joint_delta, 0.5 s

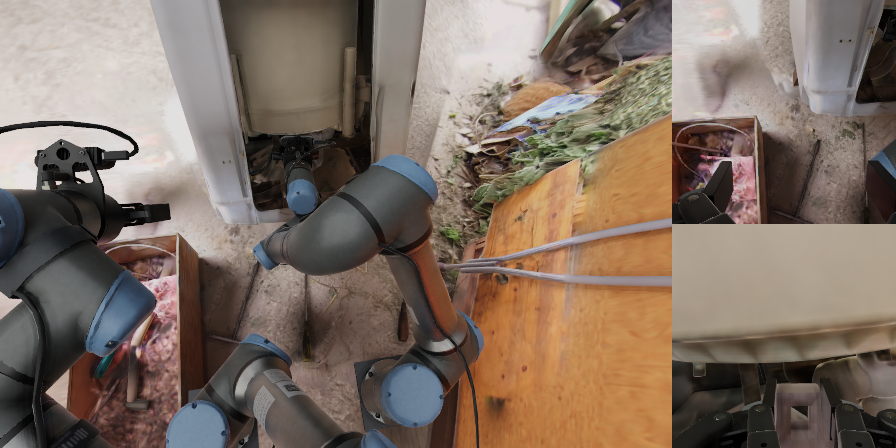R joints -56 -133 -112 34 60 20, 733 -47 351, 89 -2 -45, -5 -100 -6, 31. L joints -46 -54 -111 -85 70 41, 374 258 672, 47 -4 -88, -4 -100 2, 88. Camera 74 -4 1242, 38 -13 -92, -16 -98 8

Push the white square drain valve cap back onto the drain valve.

R490477529500507491481
